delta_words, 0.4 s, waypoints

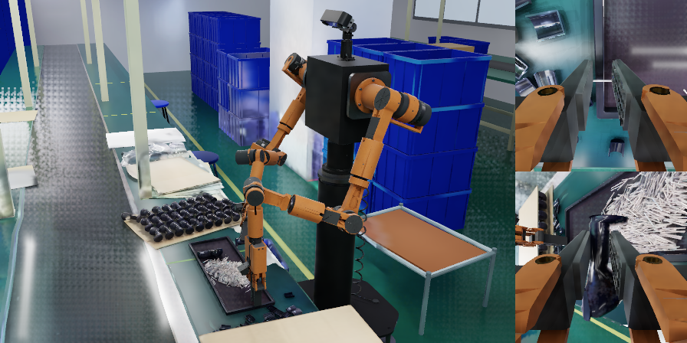R -47 805 1564, -17 63 -76, -22 73 65, 16. L -4 881 1324, 1 100 0, -35 0 94, 17. Camera 915, 0 34 94, 100 0 0

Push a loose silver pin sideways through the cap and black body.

R up 4 near 2 tipaway 0 close 16 L left 3 down 2 near 4 tipaway 0 close 3
